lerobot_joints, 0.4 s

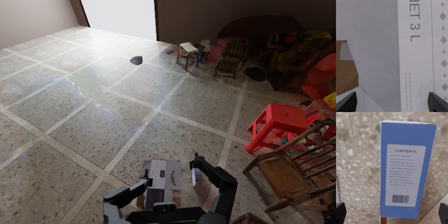R joints -52 34 78 -59 -81 -25 62, 504 -288 162, 2 1 -100, -2 -100 -1, 93. L joints 38 -23 -84 64 75 34 -26, 455 168 55, 40 -5 -92, -14 -99 -1, 69. Camera -48 -16 1464, 70 -3 -71, -5 -100 -1
{"right_j1.pos": -52.0, "right_j2.pos": 33.8, "right_j3.pos": 78.4, "right_j4.pos": -58.9, "right_j5.pos": -80.8, "right_j6.pos": -25.3, "right_j7.pos": 61.6, "right_grip.pos": 93, "left_j1.pos": 37.8, "left_j2.pos": -23.5, "left_j3.pos": -84.0, "left_j4.pos": 63.5, "left_j5.pos": 75.1, "left_j6.pos": 33.6, "left_j7.pos": -25.9, "left_grip.pos": 69}

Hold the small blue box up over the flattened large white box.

{"right_j1.pos": -52.2, "right_j2.pos": 32.4, "right_j3.pos": 77.9, "right_j4.pos": -54.2, "right_j5.pos": -81.3, "right_j6.pos": -24.0, "right_j7.pos": 61.3, "right_grip.pos": 95, "left_j1.pos": 37.8, "left_j2.pos": -23.5, "left_j3.pos": -84.0, "left_j4.pos": 63.5, "left_j5.pos": 75.1, "left_j6.pos": 33.6, "left_j7.pos": -25.9, "left_grip.pos": 70}
